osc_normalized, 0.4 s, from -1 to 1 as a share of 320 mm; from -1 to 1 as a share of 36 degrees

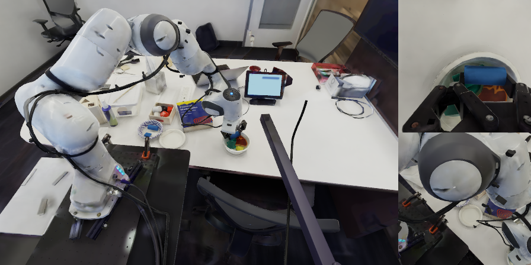R 368 -528 58, 20 -17 -97, 42 -87 24, 60. Camera -322 -387 850, 66 5 -75, 8 -100 0

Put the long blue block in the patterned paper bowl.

[0.014, -0.004, 0.116, -0.020, 0.022, 0.082, 0.55]
